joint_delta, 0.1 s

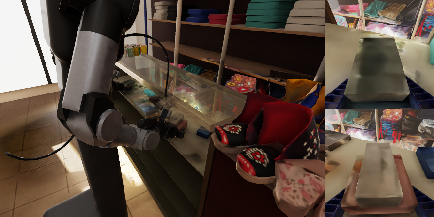R joints 15 -17 29 -85 -2 -13 -87, 308 -97 29, 85 41 -34, 43 -90 -1, 96. L joints 8 34 -8 -57 46 -25 89, 336 535 27, 89 31 -34, 33 -94 0, 86. Camera -163 -675 553, 50 72 -49, 82 -57 0

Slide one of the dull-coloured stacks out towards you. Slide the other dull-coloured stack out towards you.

R495502504503502503499459 L491502499515500492492460
